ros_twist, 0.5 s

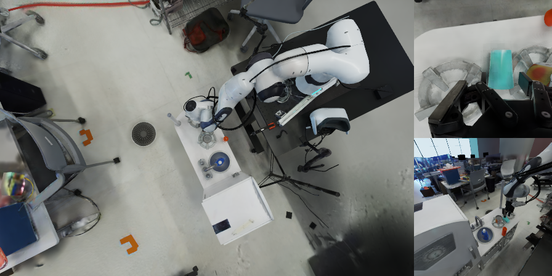R 612 -45 57, -13 26 -96, 12 96 24, 56. Camera 683 155 1511, -3 -8 -100, -92 40 0

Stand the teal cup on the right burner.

twist: {linear: {x: -0.003, y: 0.008, z: -0.025}, angular: {x: 0.00, y: 0.00, z: 0.00}}
gripper: {position: 0.056}
